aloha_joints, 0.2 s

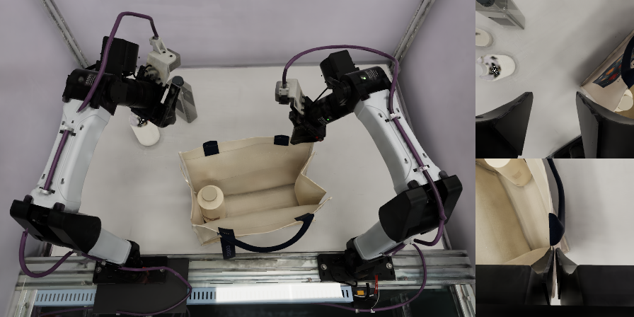R joints 17 89 95 -78 -41 -54, 263 -133 248, 4 70 -71, 98 -18 -11, 4. L joints -15 86 102 -69 15 17, 318 185 296, 50 -40 -77, -61 -79 1, 55. Camera -186 -8 946, 49 2 -87, -1 -100 -3
[-0.262, 1.498, 1.781, -1.210, 0.263, 0.299, 0.63, 0.293, 1.549, 1.650, -1.359, -0.720, -0.935, 0.05]

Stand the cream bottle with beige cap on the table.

[-0.386, 1.498, 1.864, -1.319, 0.202, 0.257, 0.63, 0.293, 1.549, 1.650, -1.359, -0.720, -0.935, 0.00]
